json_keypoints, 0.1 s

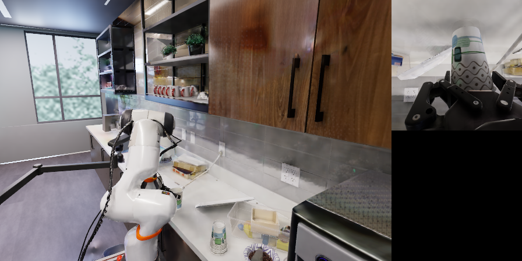R 355 482 114, 87 5 -49, -6 100 0, 85. Camera -175 -700 786, 48 85 -21, 87 -49 0
{"arm": {"points": [250.6, 476.3, 173.0, 357.9, 430.0, 113.9, 351.8, 534.4, 113.6]}}

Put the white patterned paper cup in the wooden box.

{"arm": {"points": [251.0, 478.0, 169.4, 358.0, 431.2, 110.3, 352.3, 535.6, 109.8]}}
